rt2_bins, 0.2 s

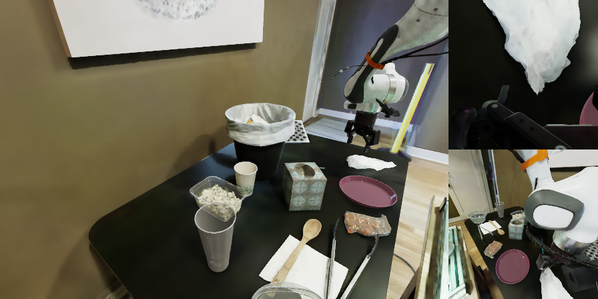R 387 -399 106, 0 0 -100, -86 51 0, 89. Camera 209 603 553, 63 -63 -46, -72 -69 -3

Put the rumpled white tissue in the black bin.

0 128 128 126 128 128 128 1
